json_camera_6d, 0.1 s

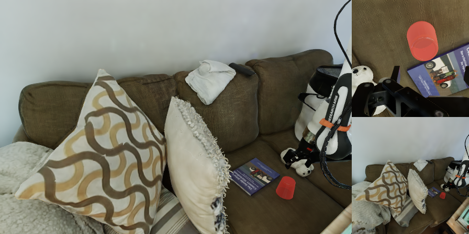R 520 216 943, -5 78 63, -99 3 -12, 88. Camera 1028, 6 -82 -57
{"arm": {"position": [0.520, 0.216, 0.943], "rotation": [0.113, 0.631, -0.768, -0.992, 0.033, -0.118], "gripper": 0.088}}

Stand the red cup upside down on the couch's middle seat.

{"arm": {"position": [0.519, 0.215, 0.945], "rotation": [0.109, 0.634, -0.765, -0.993, 0.029, -0.117], "gripper": 0.088}}
